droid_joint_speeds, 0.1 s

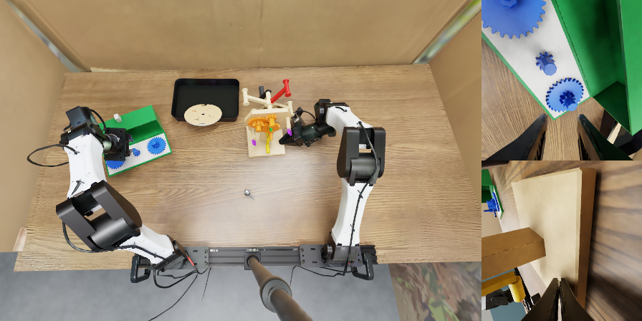R joints -1 138 96 -61 -56 -11, 407 -119 24, -9 83 -55, 0 -55 -83, 0. L joints 31 105 82 -53 14 -58, 363 418 117, 34 -9 -94, 94 -5 35, 27. Camera 33 34 893, 33 1 -94, -1 -100 -1

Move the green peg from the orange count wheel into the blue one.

[0.00, 0.00, 0.00, 0.00, 0.00, 0.00, 1.00, 0.17, 0.58, 0.93, -0.87, -0.31, 0.25, 0.69]
